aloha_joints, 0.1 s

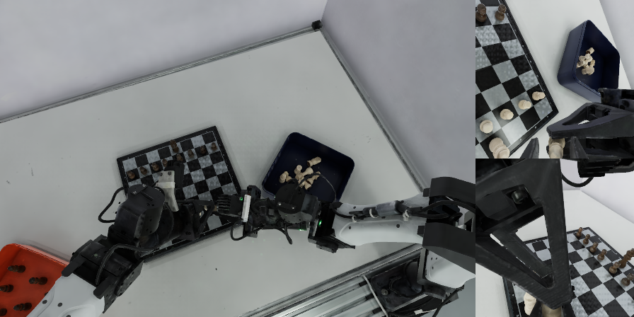R joints 48 106 39 52 -12 -11, 286 -23 125, 47 85 -26, 88 -45 13, 14. L joints -48 104 70 -8 17 -37, 295 0 145, 25 -72 -65, -42 -68 59, 25. Camera 127 -12 771, 36 -14 -92, -36 -93 0
[-0.838, 1.817, 1.225, -0.139, 0.294, -0.651, 0.27, 0.844, 1.843, 0.678, 0.902, -0.210, -0.193, 0.15]

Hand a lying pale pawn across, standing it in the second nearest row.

[-0.839, 1.820, 1.230, -0.144, 0.300, -0.642, 0.28, 0.844, 1.843, 0.678, 0.902, -0.210, -0.193, 0.00]
